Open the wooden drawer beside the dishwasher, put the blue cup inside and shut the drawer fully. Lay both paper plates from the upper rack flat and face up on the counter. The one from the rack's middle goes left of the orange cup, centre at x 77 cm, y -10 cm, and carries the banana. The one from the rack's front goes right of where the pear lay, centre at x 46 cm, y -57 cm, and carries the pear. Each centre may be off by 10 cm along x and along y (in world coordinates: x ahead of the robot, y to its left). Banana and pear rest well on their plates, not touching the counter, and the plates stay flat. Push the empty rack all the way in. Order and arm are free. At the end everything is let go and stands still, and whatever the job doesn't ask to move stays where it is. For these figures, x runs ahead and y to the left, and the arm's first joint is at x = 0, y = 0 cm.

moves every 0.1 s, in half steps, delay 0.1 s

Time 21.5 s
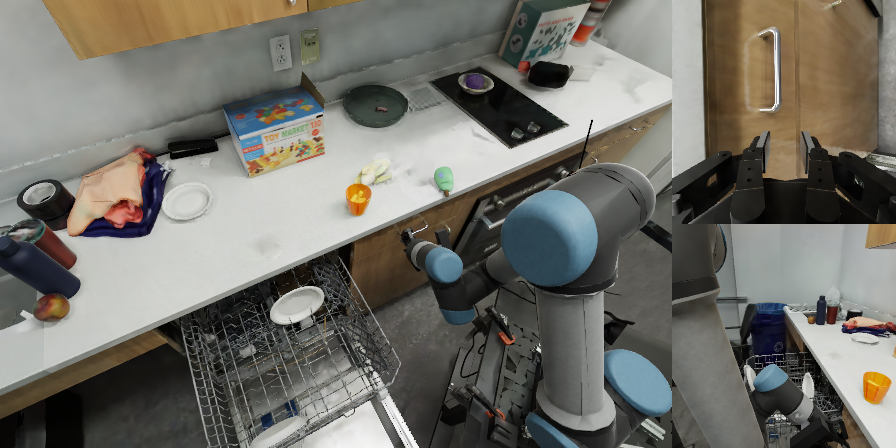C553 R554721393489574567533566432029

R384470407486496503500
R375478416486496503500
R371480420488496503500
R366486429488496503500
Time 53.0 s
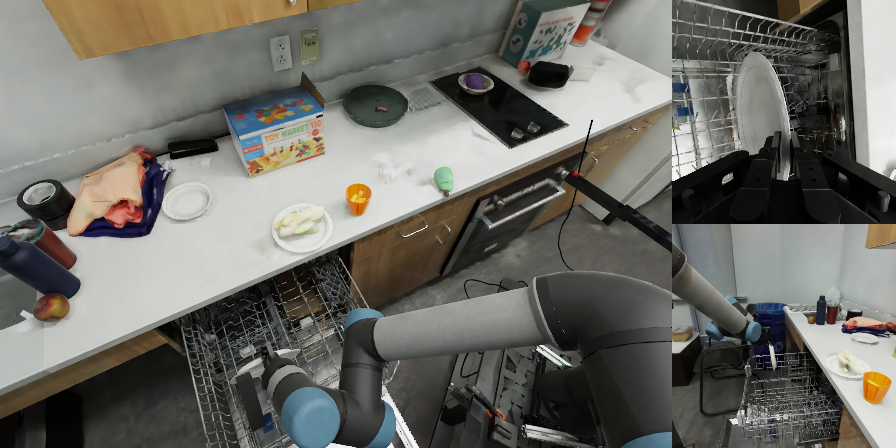C553 R463695302459577549474438574007

R500496504
R500496504
R500498504
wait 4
R511492513500494494493
R522484526499488486493
R545468555496476472493
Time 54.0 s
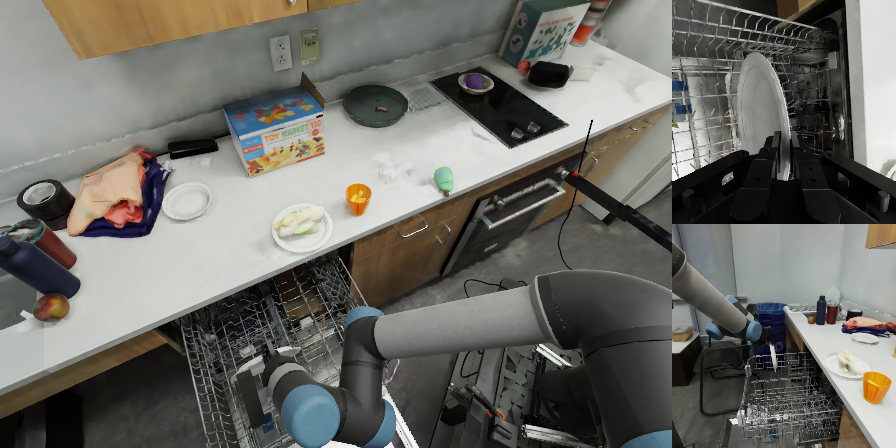C553 R464694304460577549471439574007

R560458573495470464493
R578446596494460454493
R585442604494456450493
R589438611494454446493
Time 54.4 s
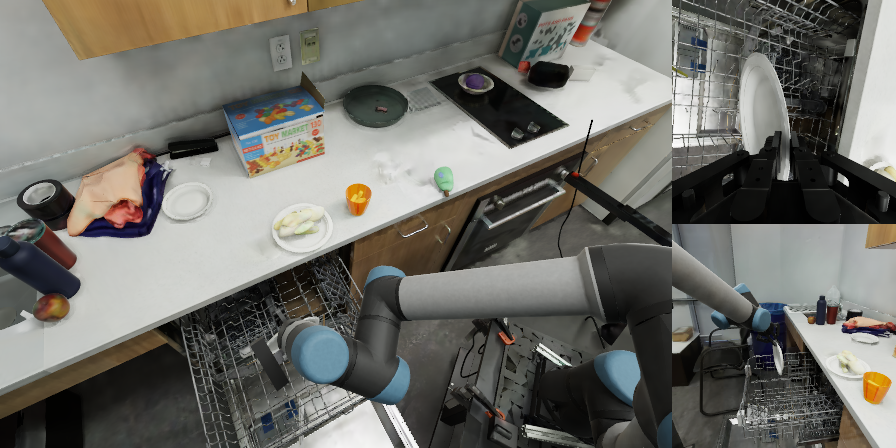C553 R475687318470587540444450567007

R587436611494454446493
R587438613494454446493
R587440613494454448493
R588448617494456450493
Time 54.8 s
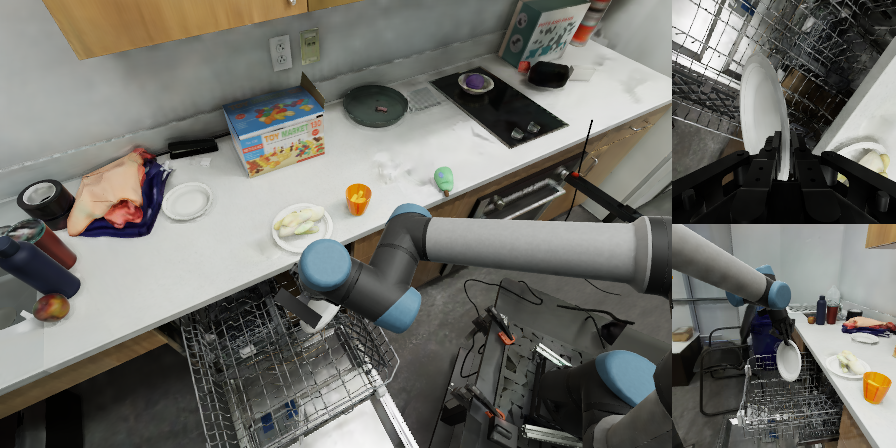C553 R492676338492595531415477547007

R588456621494458452493
R586468627494460454493
R585478630496462456493
R583490632497464458493
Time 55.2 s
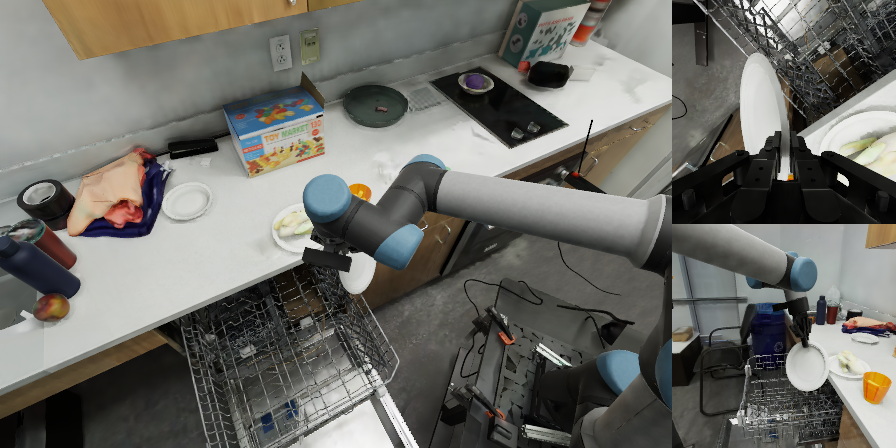C553 R508668360513595528403506523007

R583498632497466460493
R583502634495468460493
R583502634495468460493
R581502636495466460493
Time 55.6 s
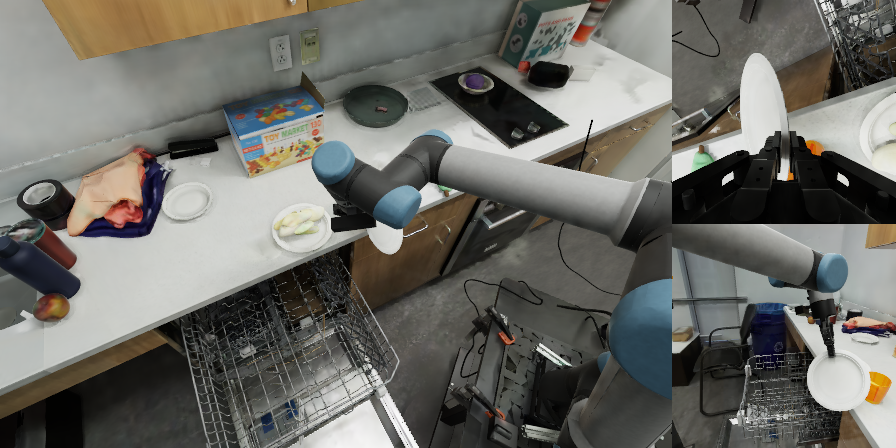C553 R523667384530590531405531502007

R581502636495466460493
R581502636495466462493
R581502634495468462493
R581504634495468462493
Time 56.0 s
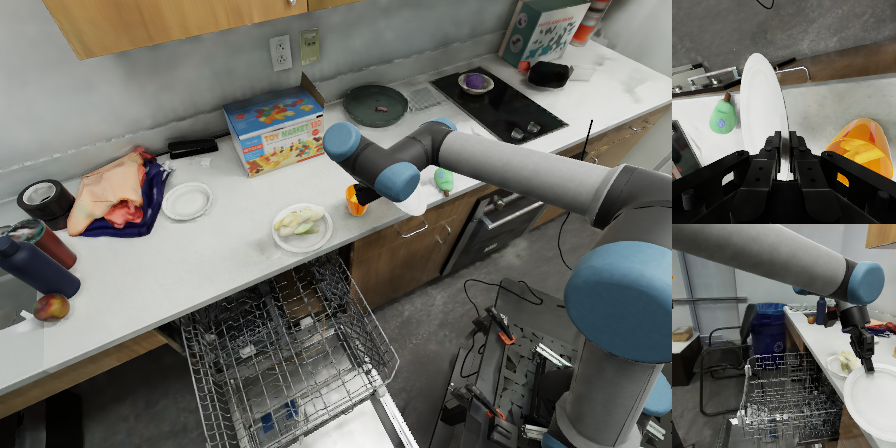C553 R538667408544582536417553482007

R581502636497468460493
R583504636497468460493
R583506636497468462493
R587518629495472468493
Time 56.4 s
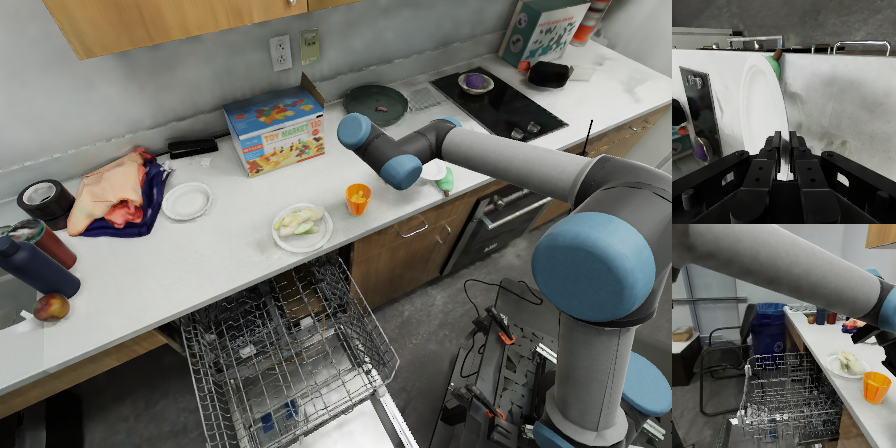C553 R553667432555571545437570466007

R590528625496476472493
R596548615496484480493
R599560606497488484493
R598578590497494492493
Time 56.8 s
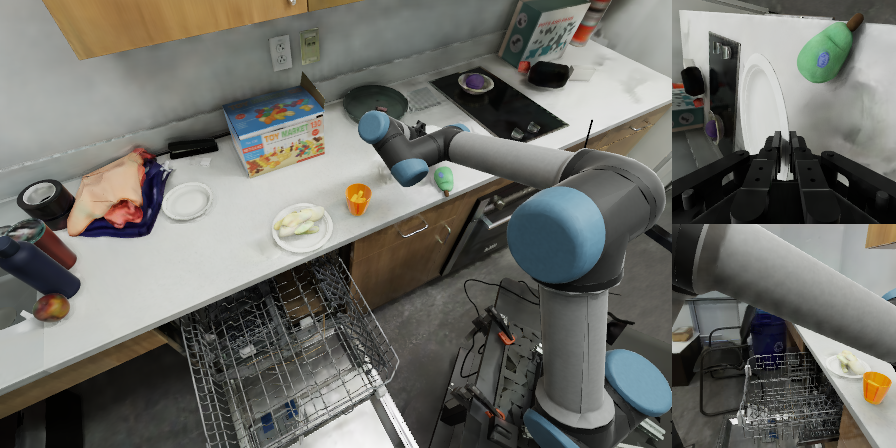C553 R570671454559562551455578457007

R595588581
R564600553
R539606533
R511584509
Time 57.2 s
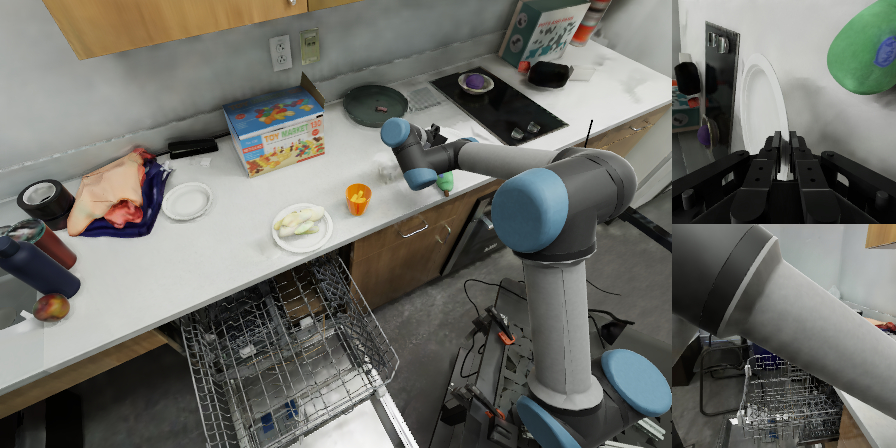C553 R584685467559561552458579456007

R504562504
R498538498
R498536498
R498524498
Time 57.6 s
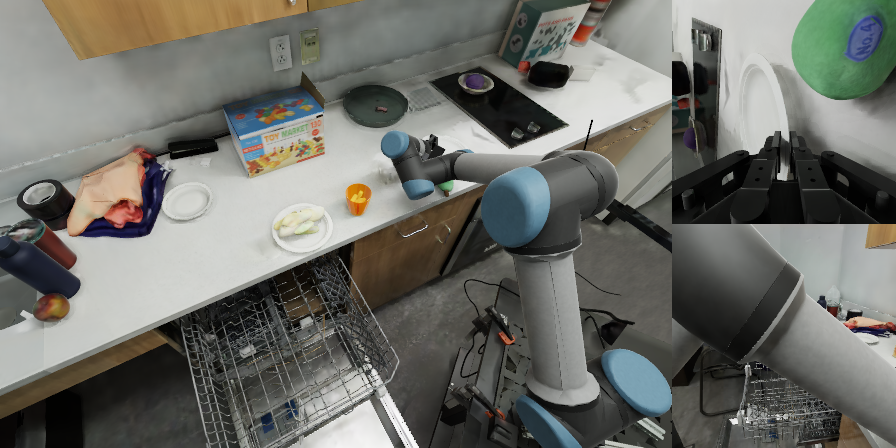C553 R585695468559561552458579456007

R498518498
R498512498
R498512498
R498512498
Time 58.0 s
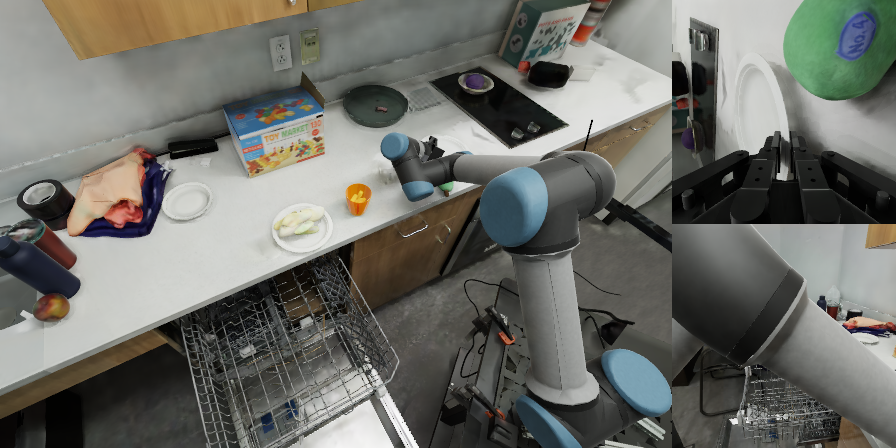C553 R586696468559561552458579456008

R500510498
R498506498
R498504500
hold
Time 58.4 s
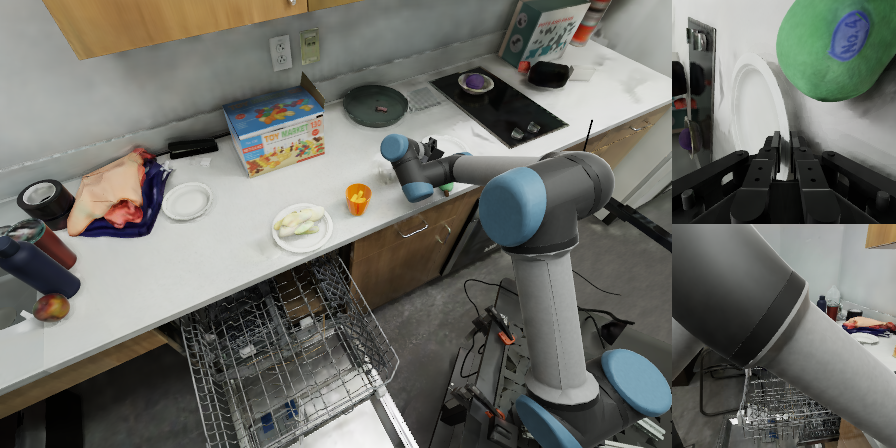C553 R585697468560561552458579455008

hold
hold
hold
R500500500500500500514
R500500500500500500513
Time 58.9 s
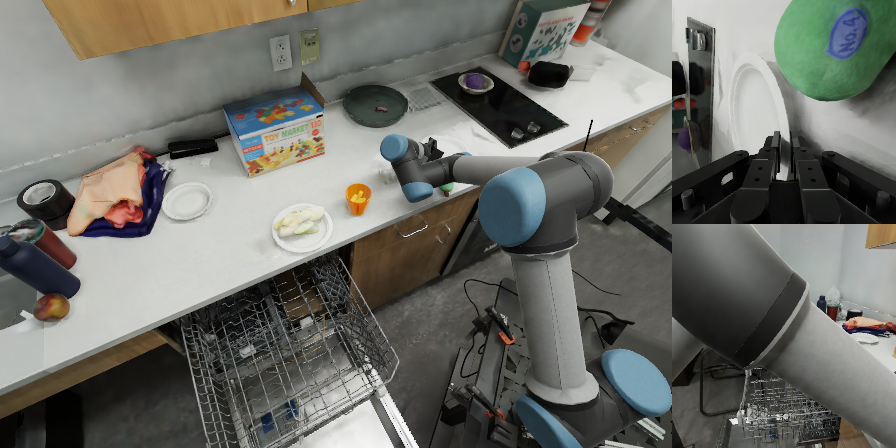C553 R585697468560561552458579455008

R485494487500500500513
R470488474500500500505
R461462463
R463440465502500502500
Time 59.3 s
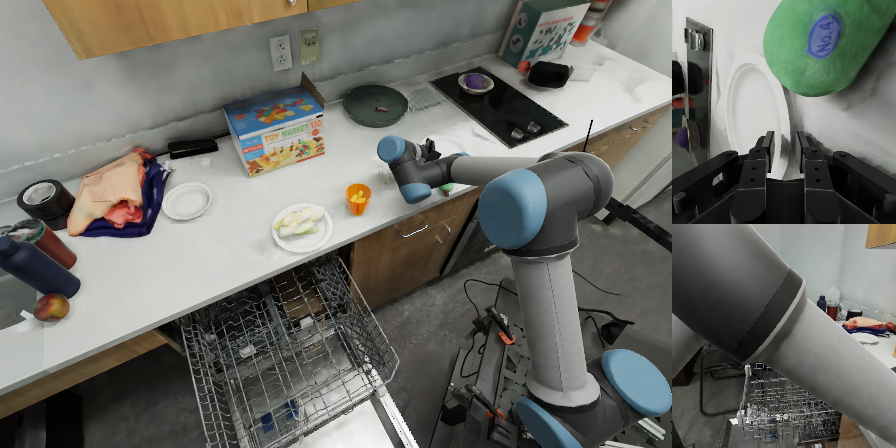C553 R582697465559562551458578455021

R477420460509512515500
R490418457516524529500
R505418441526540548500
R512422431531550560500
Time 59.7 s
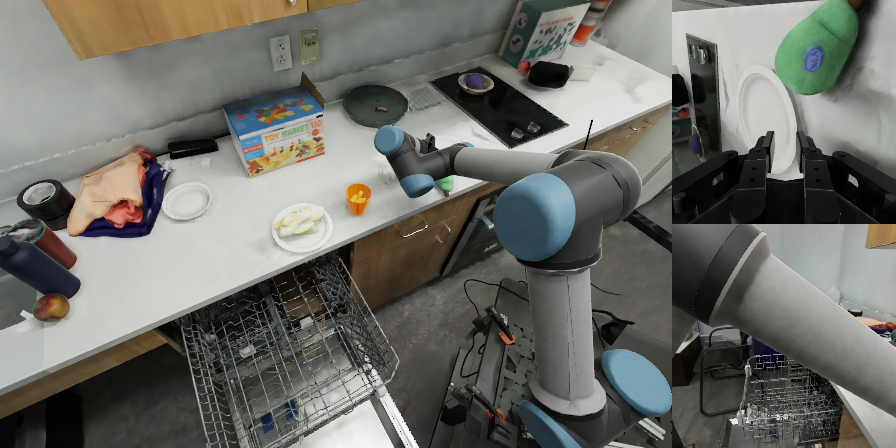C553 R578686458557566550445575463021

R520444418536558569500
R523464416536558571500
R523488418534554568500
R522496424531550562500
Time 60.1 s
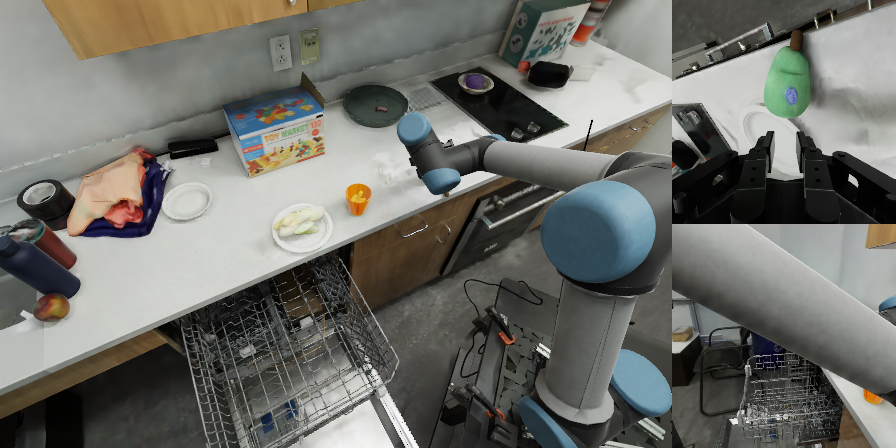C553 R581678443543577547412548501021

R518500444522536544500
R515498461517526531500
R509492483509512513500
R507492493504506506500
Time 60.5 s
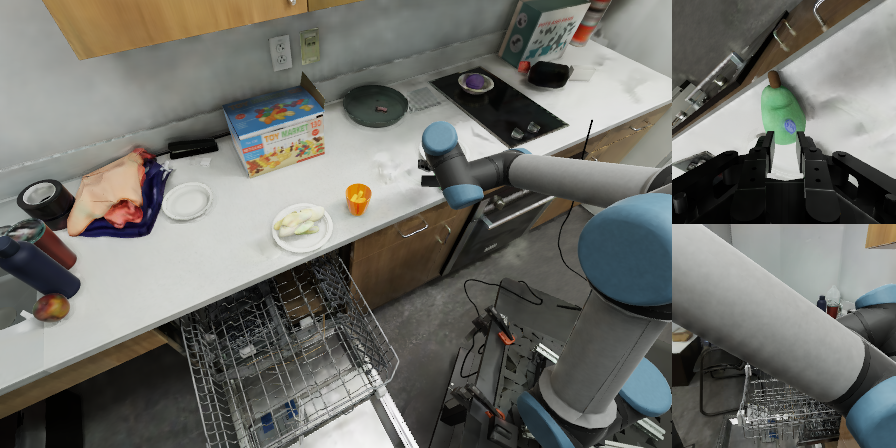C553 R583679434532581549406522525021

R504490502
R504490502
R502490502
R502490502
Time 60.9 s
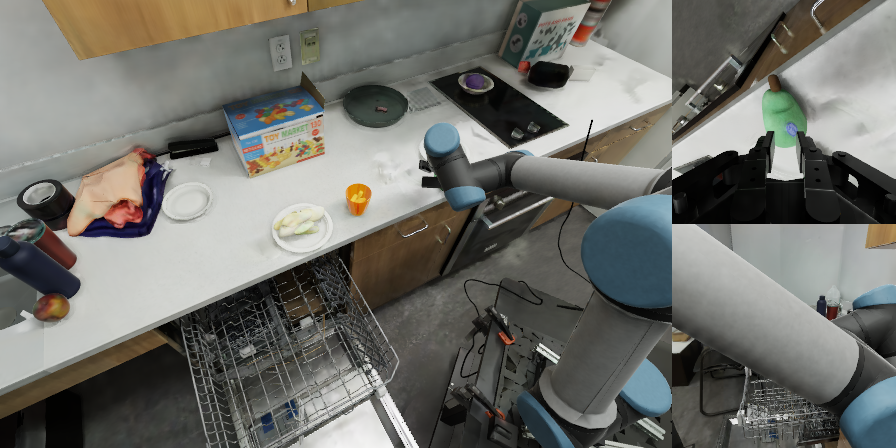C553 R583679433532581549406521526021

R502492502
R502494502
R502496500
hold
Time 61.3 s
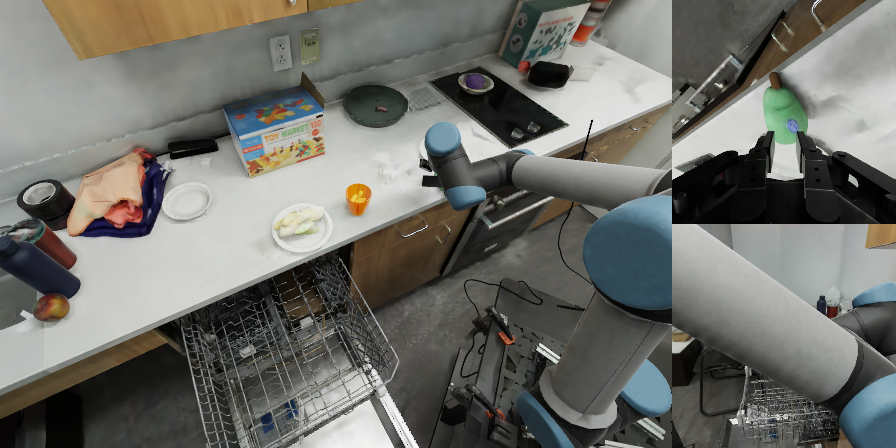C553 R583678433532581549406521527021

hold
hold
hold
R500500500500500500540
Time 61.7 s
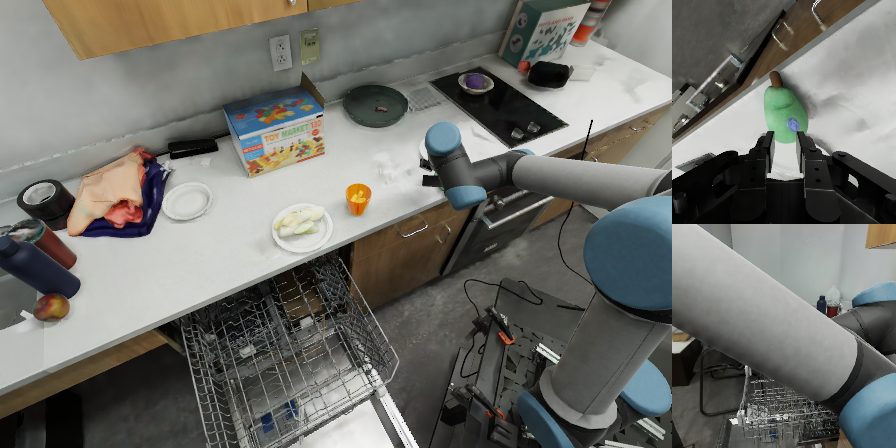C553 R583678433532581549406521527021

R500502500500500500540
R505516510500500500540
R512532521500500500540
R519554535500500500534
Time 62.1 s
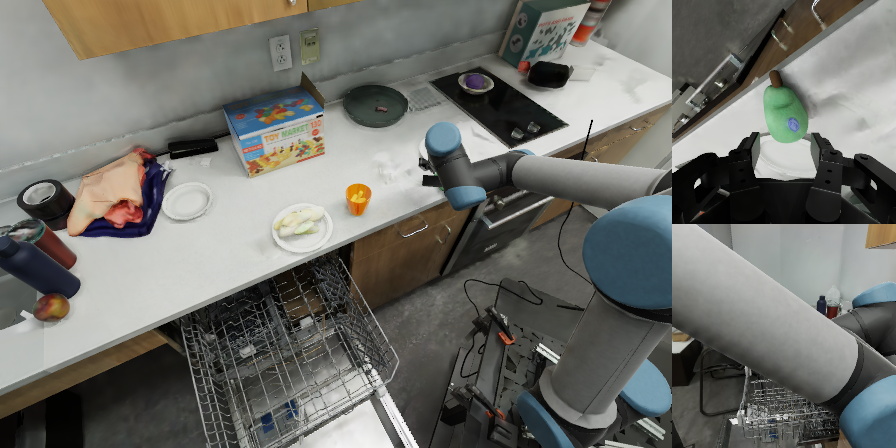C553 R584679434532581550406520527052

R521566540500500500521
R521574542500500500509
R521574542
R517562537
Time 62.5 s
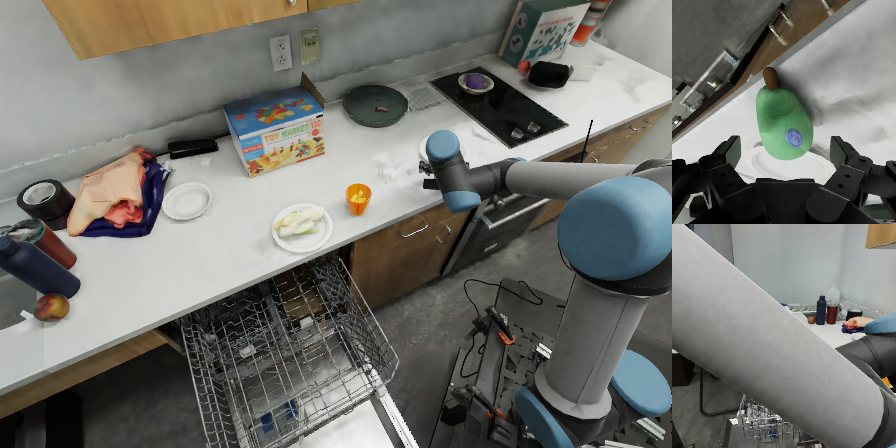C553 R588689441532580550406520527080

R515550531
R507530517
R503516508
R498506502
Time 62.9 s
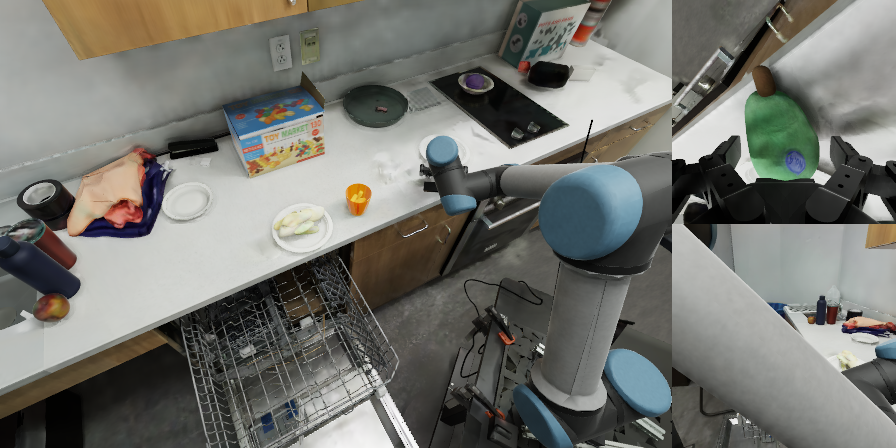C553 R590697446532580550406520527080

R498504502
R498504500
R498504500
hold
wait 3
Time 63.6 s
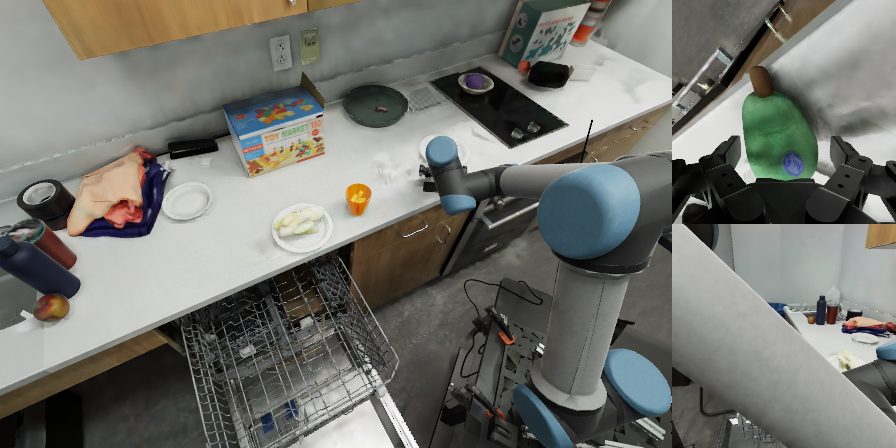C553 R590697446532581550406520527080

R500500498498500500460
R500500498498500500460
R500500500500500500460
R500496502502500500460
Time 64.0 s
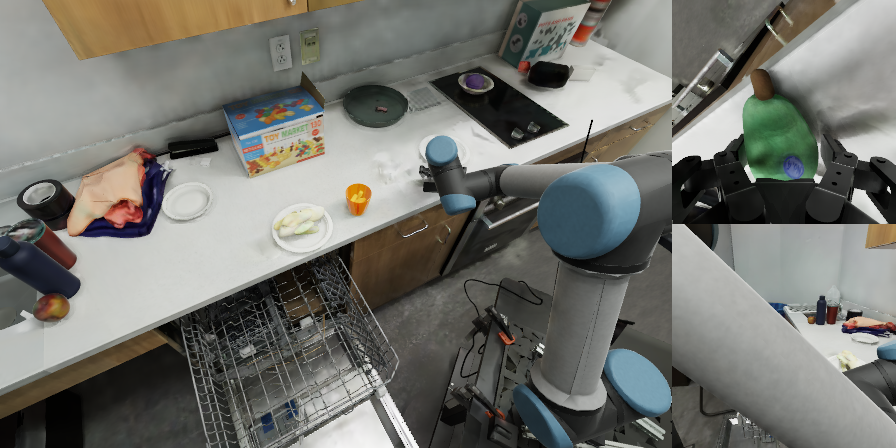C553 R590698446532581549406521527056

R500476502500500500460
R500458498500500500460
R503428508500504500460
R505416516502506500490
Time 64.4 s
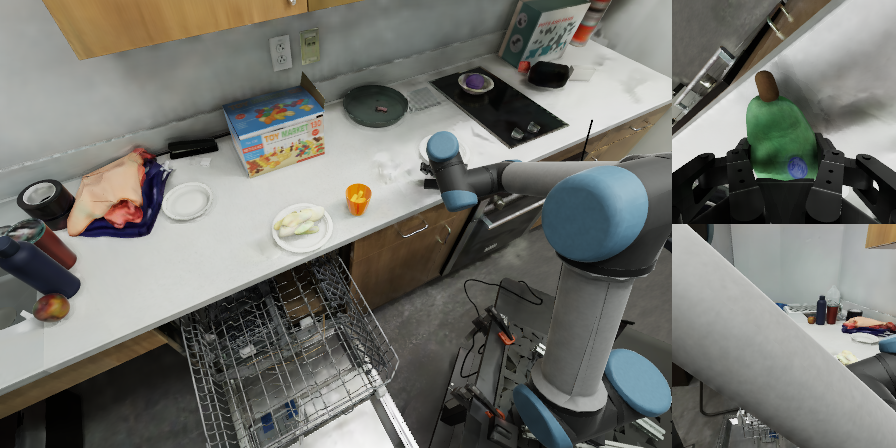C553 R590693446532581549406521527049

R514428551500516500490
R522454574502524500490
R535480612500536500490
R540492625500542500490
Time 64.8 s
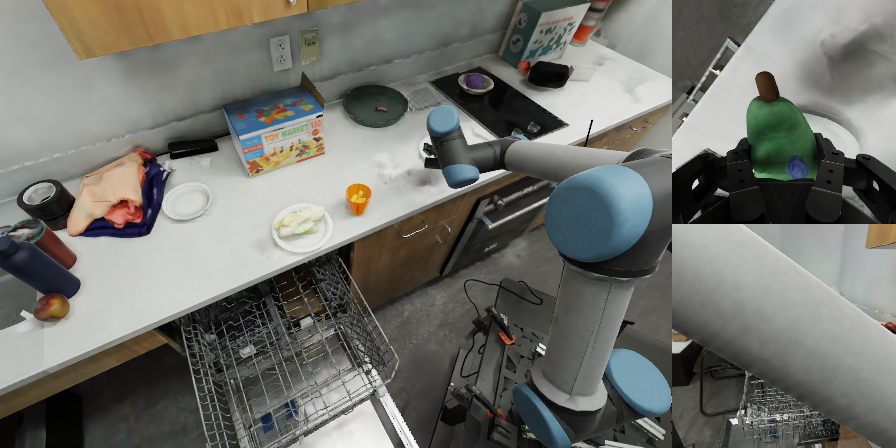C553 R593682455537581546409520537049

R543502633500544500490
R542506627502542500490
R534530596500530500490
R526550570500522500490
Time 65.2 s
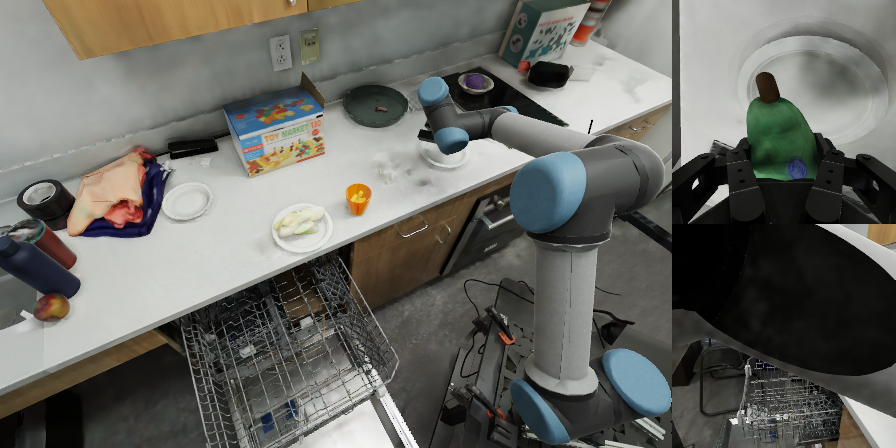C553 R599682478547581535422520559049

R513564531500510500490
R507560515500506500490
R504546502
R502536502
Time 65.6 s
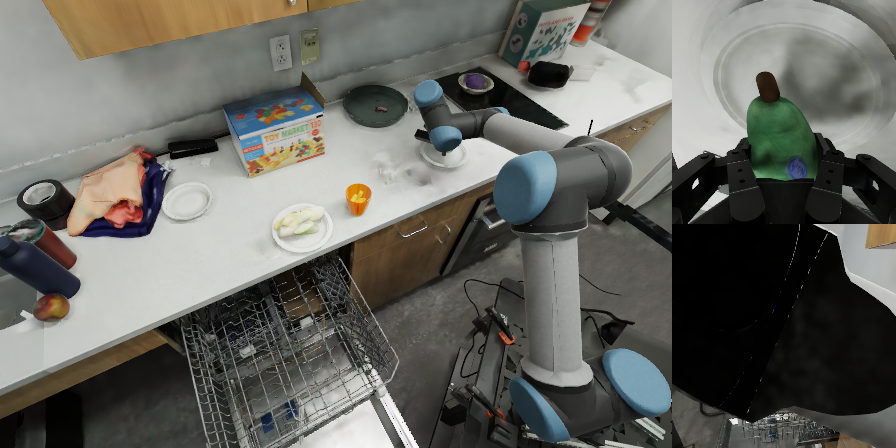C553 R601692484549581532426520564048

R502520500
R502514500
R502506498
R502506500
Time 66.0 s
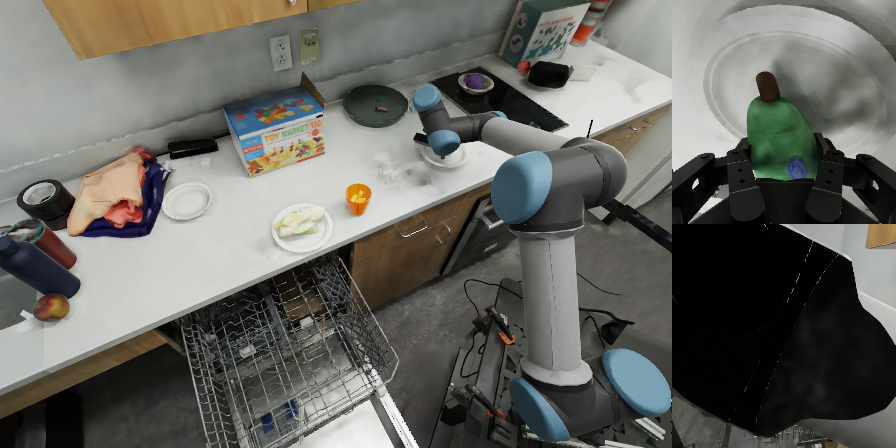C553 R601695485549581532426520564048

R502504500
hold
hold
hold
R502502500500500500536
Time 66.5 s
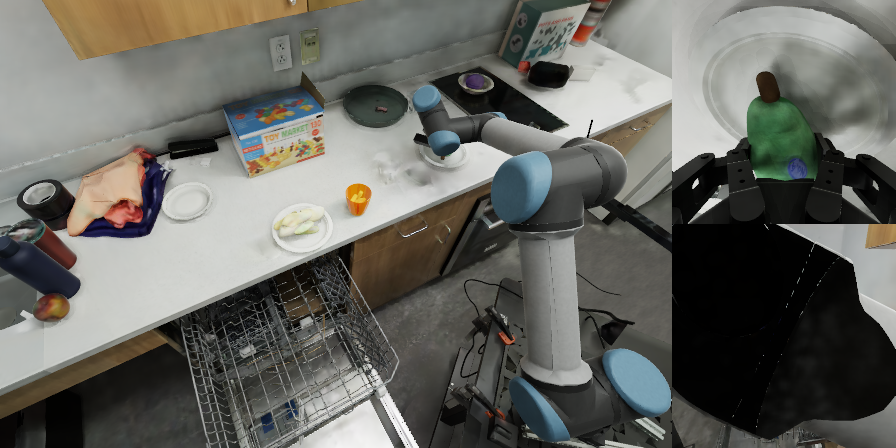C553 R601695484549581531426520564048

R502502498500500498536
R500500500500500498536
R500500500500500500530
R485482493500500500517
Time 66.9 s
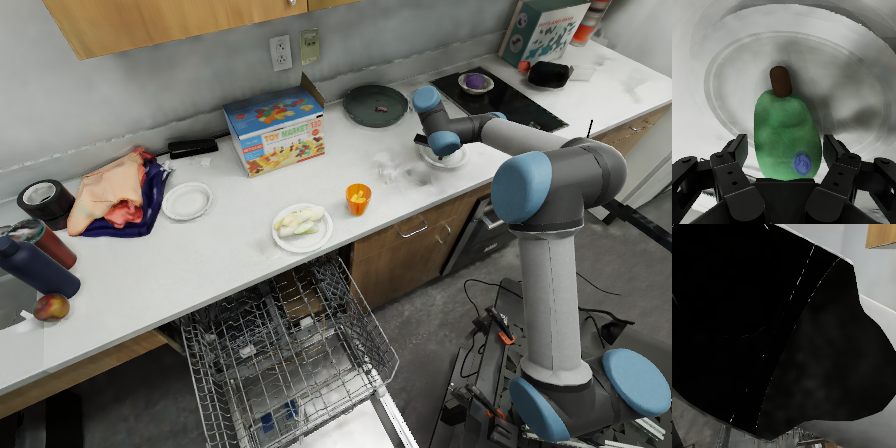C553 R602695484550581531426520564074

R475462484500500500505
R453428464
R440408451502498500500
R427420416502492502500
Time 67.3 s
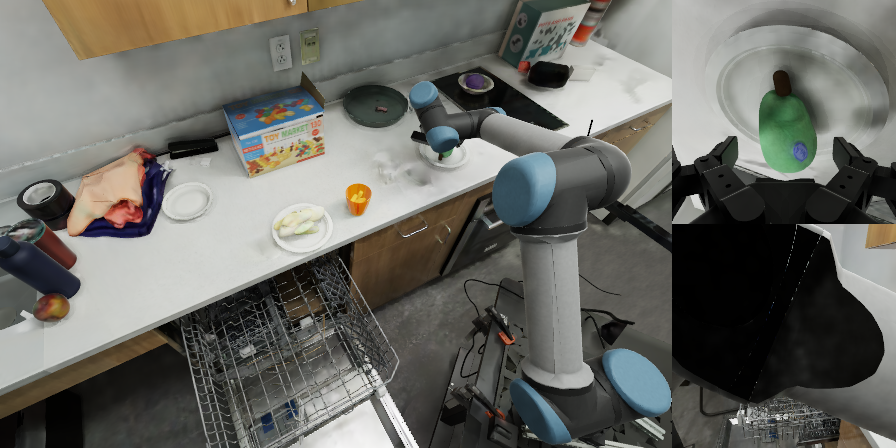C553 R597689481550581531426521564085

R425444390504486502500
R423466362504482504500
R420468358504482504500
R420472352504482504500
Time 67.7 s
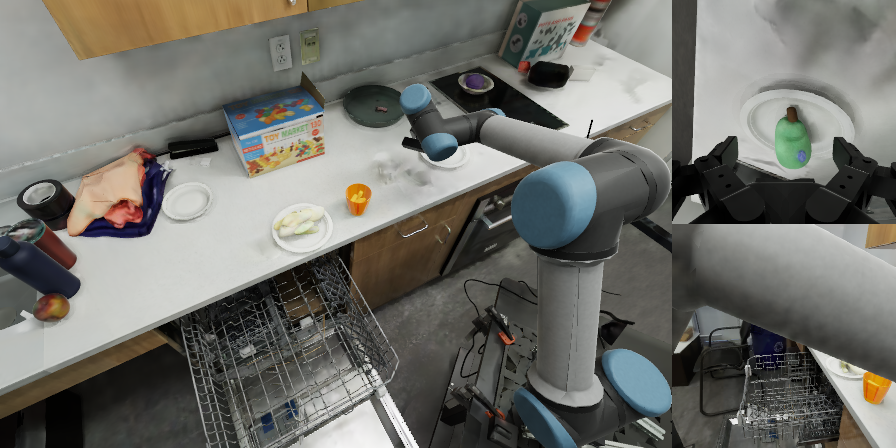C553 R584680461546581536421519559085

R420472354504482504500
R420472352506480504500
R420472352504480504500
R422476352504480504500
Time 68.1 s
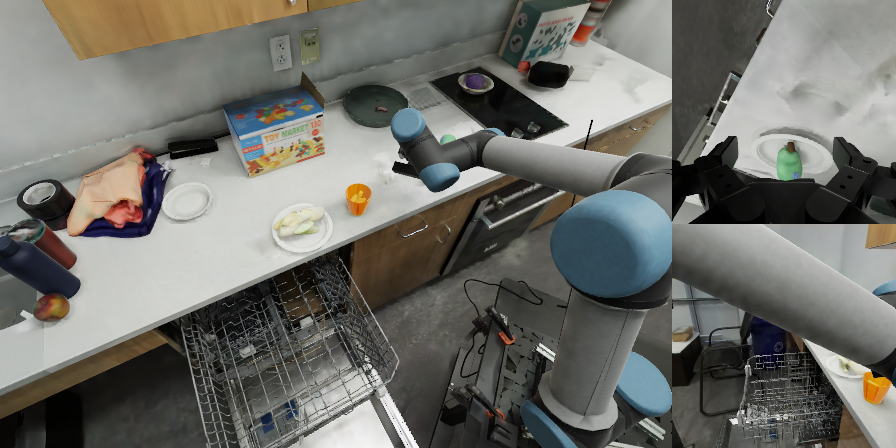C553 R570677434540581543415516549085

R422476352504482504500
R424484350506480504500
R426490347506480504500
R432504347504478504500
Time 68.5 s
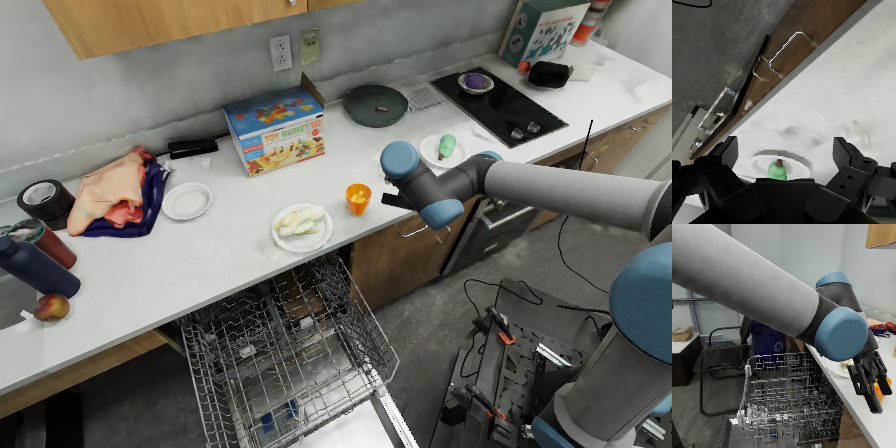C553 R557674408533581549409513539085

R434512347504476504500
R440526348506474504500
R442534348506474504500
R448542348506474505500
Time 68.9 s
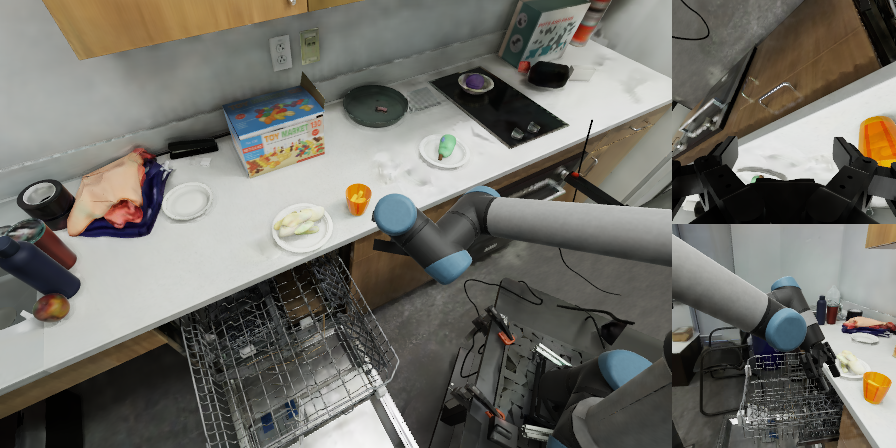C553 R545678381523580555404510526085

R448546350504474506500
R450548350506472505500
R448548350506472504500
R448550348506472504500
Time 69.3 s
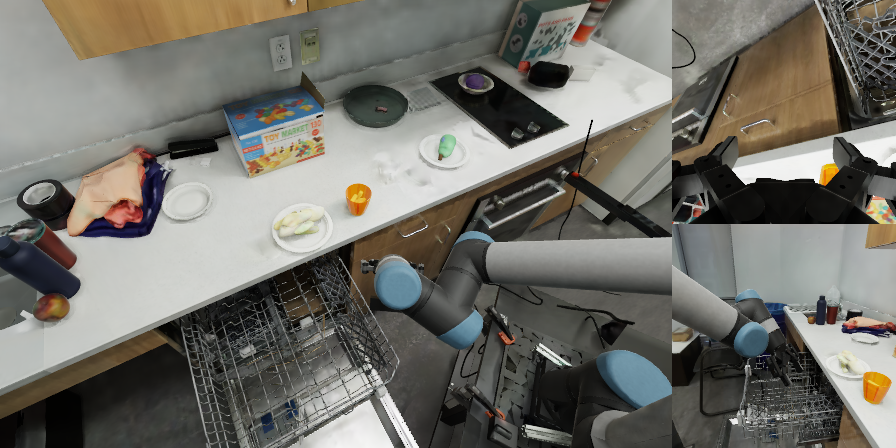C553 R536687354511579561401507510085

R448552350504474504500
R450554348504474506500
R450552350506474505500
R450552348506472504500
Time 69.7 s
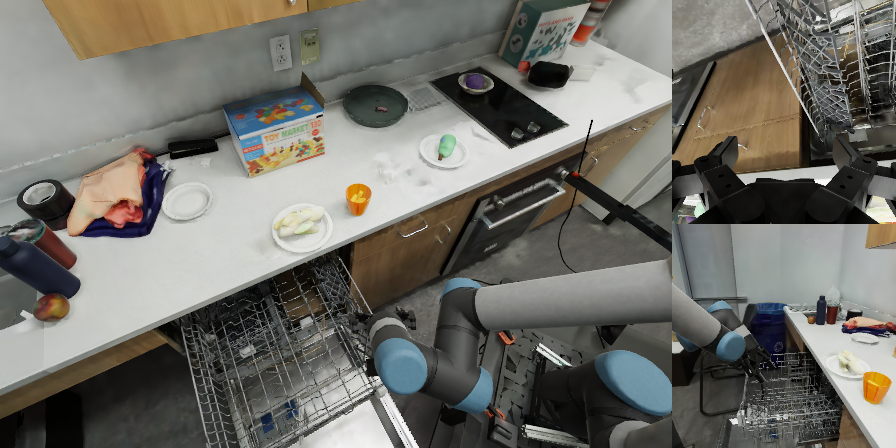C553 R527696327499577564400504493085

R450554350506472504500
R448562356504472504500
R445570360504472506500
R442582374506472504500
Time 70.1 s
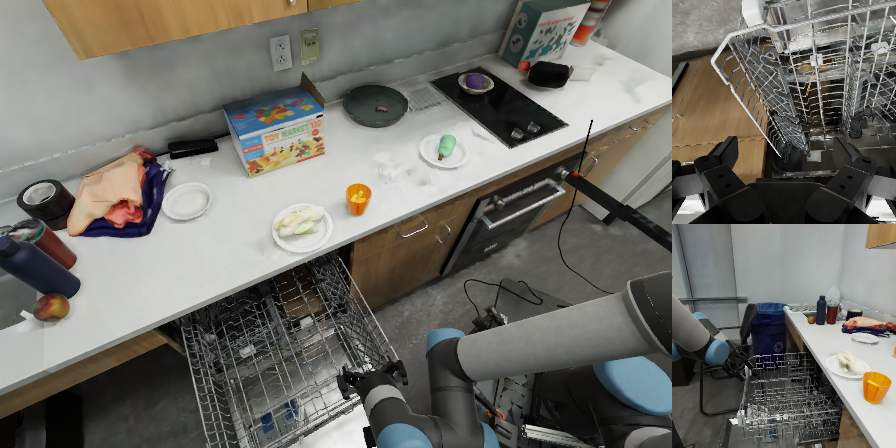C553 R518707300486575565403502476085

R441594384506472505500
R442602404506474504500
R445602418504476504500
R457580441504482504500
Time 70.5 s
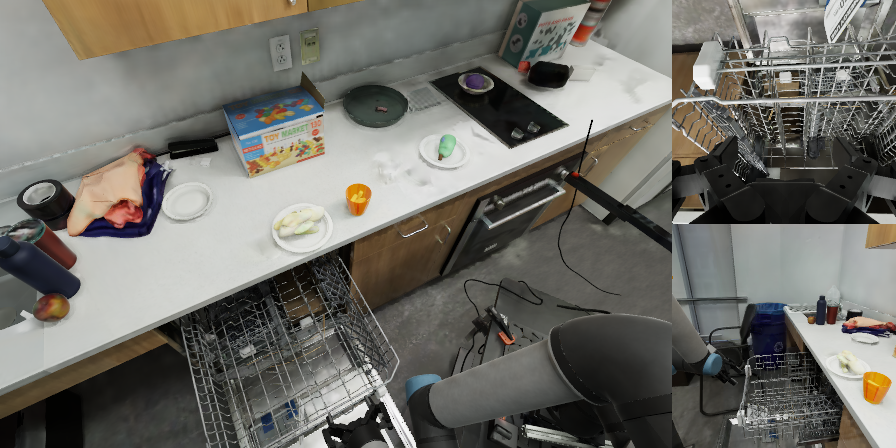C553 R508724281473572564408501461085

R468558456502486504500
R484526479502494502500
R491510489
R498498498
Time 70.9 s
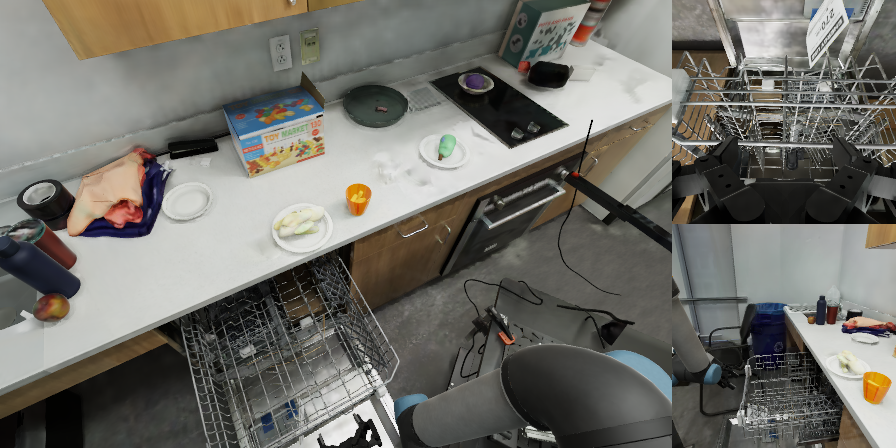C553 R503734274468571563411500454085

R498498496
R498498496
R498498496
hold
hold
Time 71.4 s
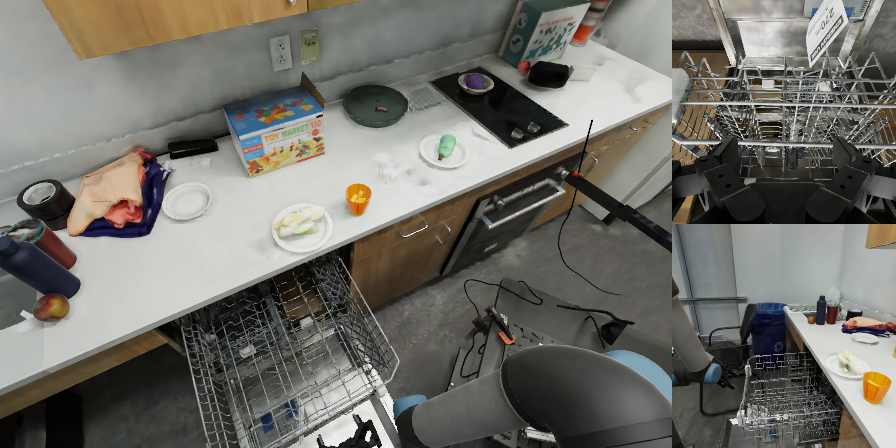C553 R502734274468571563411500454085

hold
R495510508
R489522519
R483528534
R481526540
R479516542
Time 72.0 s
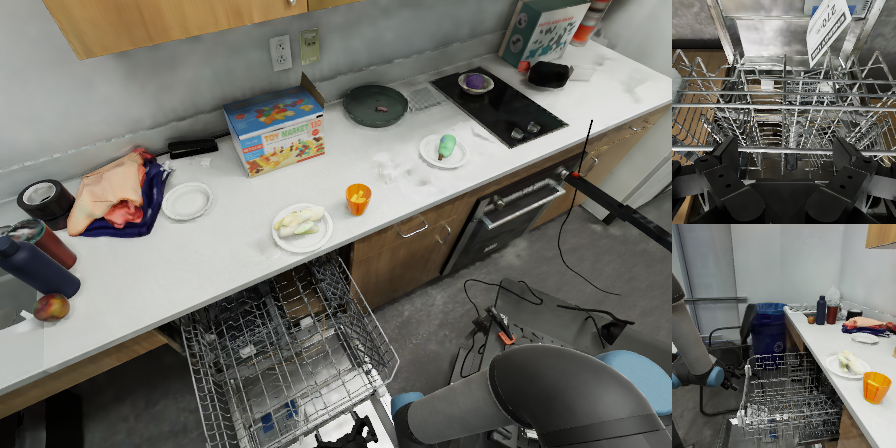C553 R501737277467570563411500454085

R481508540
R477502542
R476500548502500502500
R467500565504500504500
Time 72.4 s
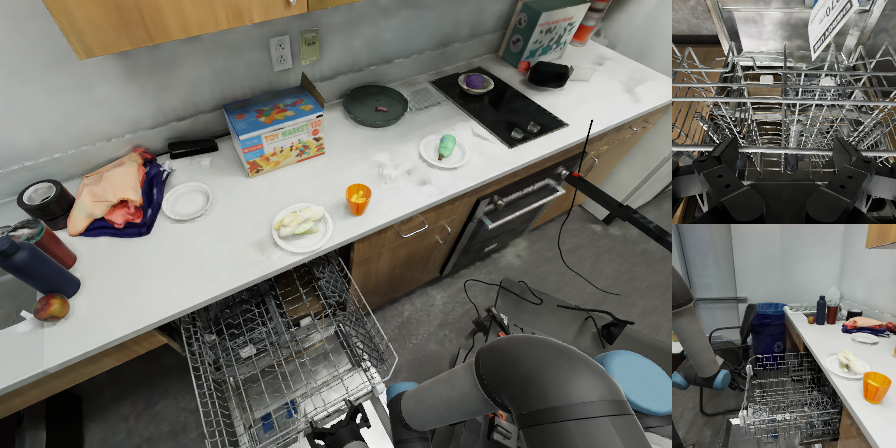C553 R497739284467570563411500454085

R462502577506500505500
R450502598510500505500
R445502609510500505500
R440500621512502505500
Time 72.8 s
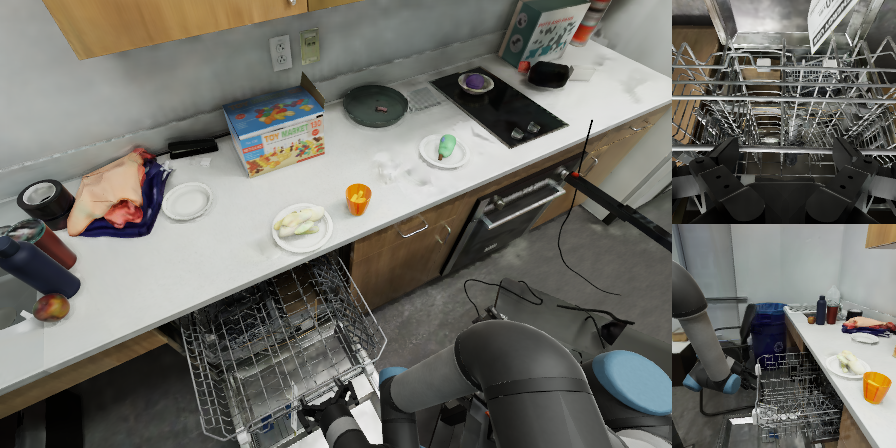C553 R490739298465566566412500453085

R440500623511502507500
R440502623513502507500
R442502623513500507500
R442502621512500505500
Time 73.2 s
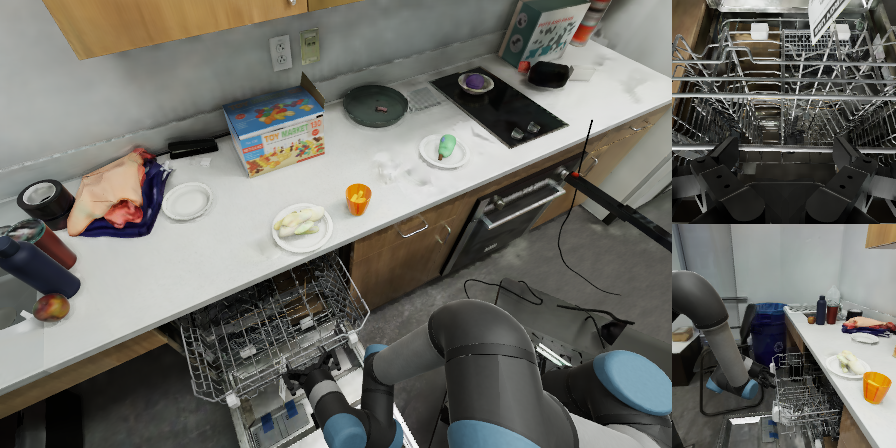C553 R478738319463560571411500454085

R442502621512500505500
R440502621512500505500
R440502623513500507500
R442502623511500507500
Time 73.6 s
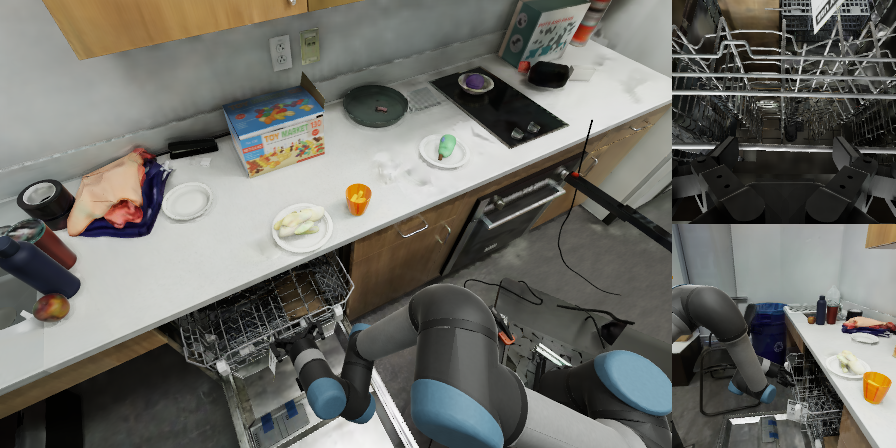C553 R467738340461552576411500454085

R442502623511500507500
R447502613510500505500
R450502604510500505500
R463502583508502503500
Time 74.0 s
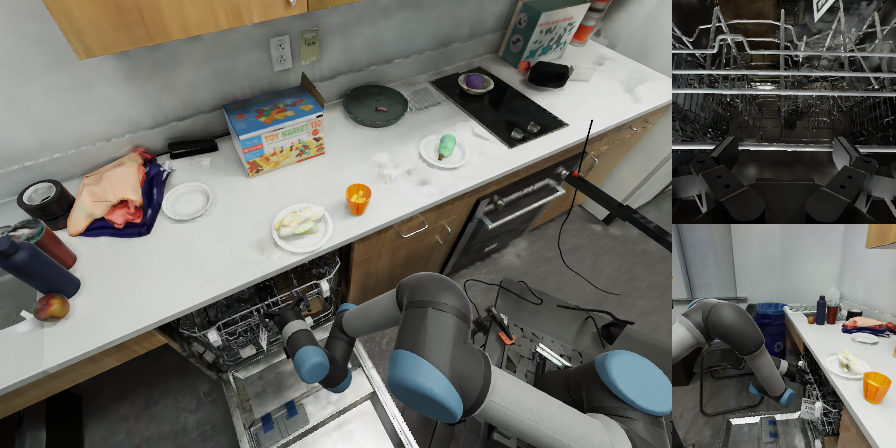C553 R457738360458545579412500453085

R469502569506502504500
R482504546
R489504535502500502500
R494504523
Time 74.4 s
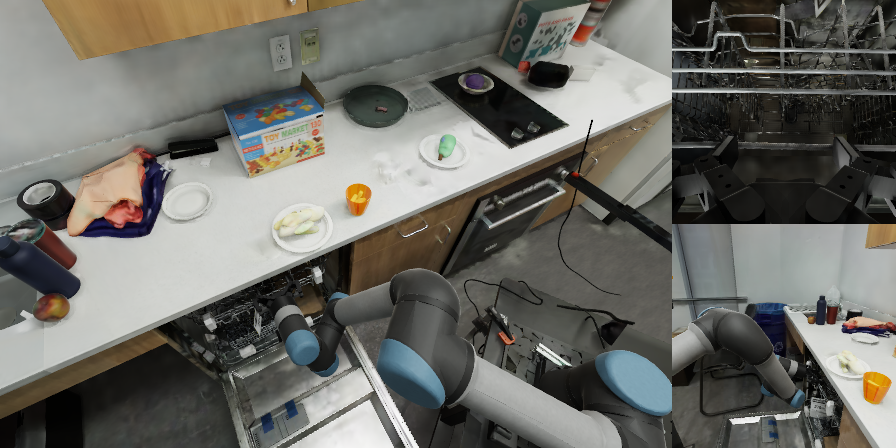C553 R451738371458541581411500454085

R495504518
R497504516
R497504516
R497504516
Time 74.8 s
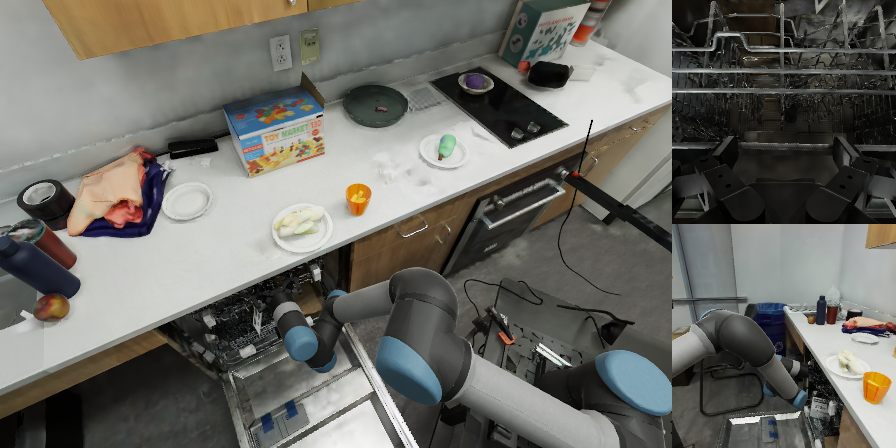C553 R450738373458541581411500454085

R497504516
R497504514
R497504514
R499502512
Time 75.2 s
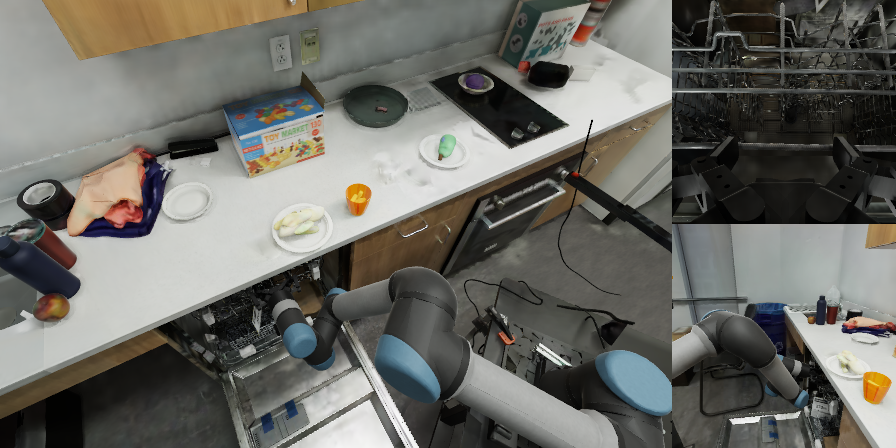C553 R449738375458541581411500454085

R501502510
R503502508
R503502508
R503502508
R503502508
R503502508
R503502508
R511502491
R520502474
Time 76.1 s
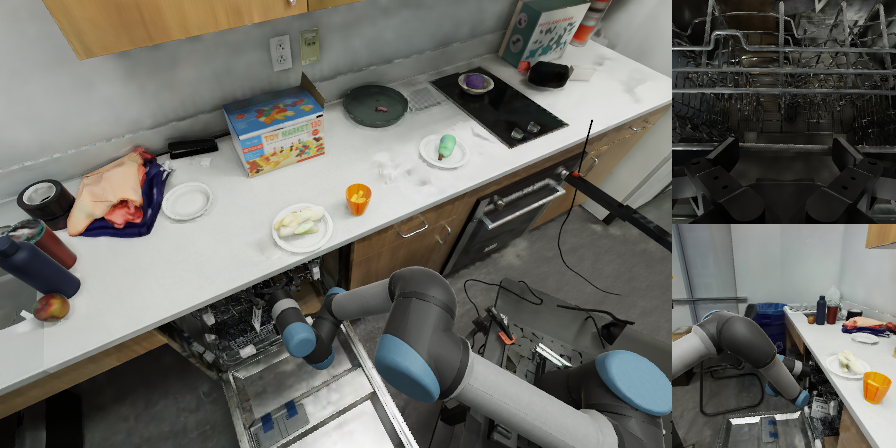C553 R449738375458541581411500454085

R537498439
R547492416
R558474395494500496500
R560456393487500493500
